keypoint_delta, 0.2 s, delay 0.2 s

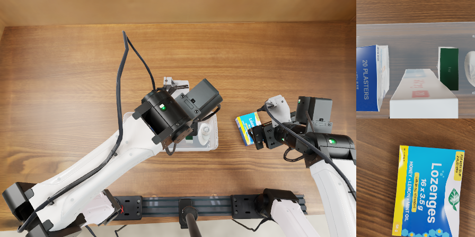R 268 638 176, -16 89 43, 94 0 35, 95. L -4 561 172, 0 94 33, 100 0 -2, 24. Camera 788, 0 95 30, 100 0 0

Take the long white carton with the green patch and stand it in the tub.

R508512492504506498517505486 L509506501471500510480492507
